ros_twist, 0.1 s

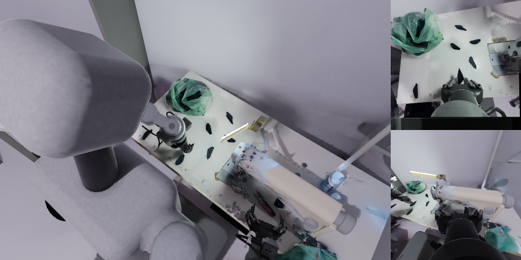R 292 -330 227, 78 23 -58, 26 -96 -2, 89. L 364 92 60, 27 -1 -96, -9 -100 -1, 26. Camera -26 -281 1159, 39 32 -86, 62 -79 -2

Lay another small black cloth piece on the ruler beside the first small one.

right_twist: {linear: {x: 0.000, y: 0.000, z: 0.000}, angular: {x: 0.00, y: 0.00, z: 0.00}}
right_gripper: {position: 0.089}
left_twist: {linear: {x: -0.161, y: -0.075, z: -0.104}, angular: {x: -0.01, y: -0.01, z: 0.72}}
left_gripper: {position: 0.020}
